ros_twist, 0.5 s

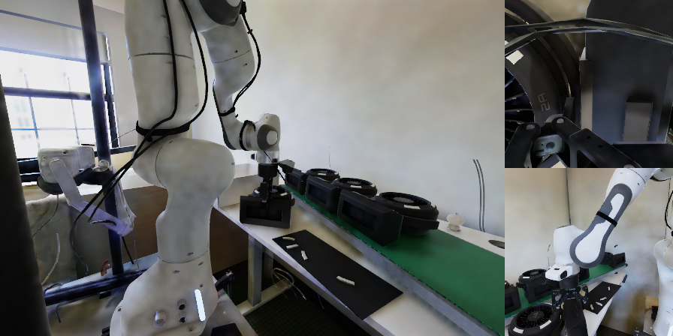R 356 205 81, -1 0 -100, -69 -73 0, 85. Camera -75 -438 381, 48 85 -20, 87 -49 1

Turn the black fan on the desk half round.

twist: {linear: {x: 0.000, y: 0.001, z: 0.001}, angular: {x: 0.00, y: 0.00, z: 0.00}}
gripper: {position: 0.086}
